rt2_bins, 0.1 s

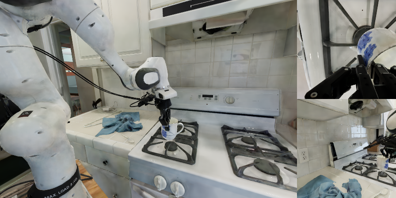R 435 -143 112, 12 -10 -99, 94 33 8, 6. Camera -41 -458 396, 72 66 -22, 67 -74 -4

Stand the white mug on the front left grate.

0 128 128 128 128 128 128 254
